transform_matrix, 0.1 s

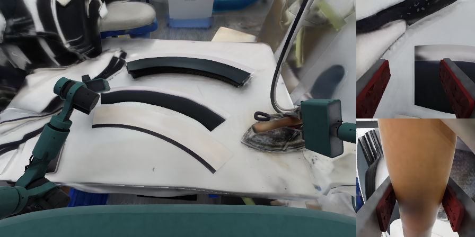R 465 -369 108, 64 23 -73, -69 -24 -68, 33. L 653 367 63, 63 18 -75, 28 -96 0, 40. Base. Head 0 58. Camera 162 0 607, 53 2 -85, 0 -100 -2
right matrix: 0.338 -0.688 0.643 0.465 -0.941 -0.244 0.234 -0.369 -0.004 -0.684 -0.730 0.108; gripper: 0.033
left matrix: 0.722 0.280 0.633 0.653 0.211 -0.960 0.184 0.367 0.659 0.001 -0.752 0.063; gripper: 0.040
base: 0.000 0.000 0.000
head: 0.000 1.013

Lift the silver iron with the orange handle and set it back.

right matrix: 0.338 -0.704 0.625 0.463 -0.941 -0.248 0.231 -0.367 -0.008 -0.666 -0.746 0.110; gripper: 0.000
left matrix: 0.722 0.281 0.633 0.653 0.212 -0.960 0.184 0.367 0.659 0.002 -0.752 0.063
head: 0.000 1.012
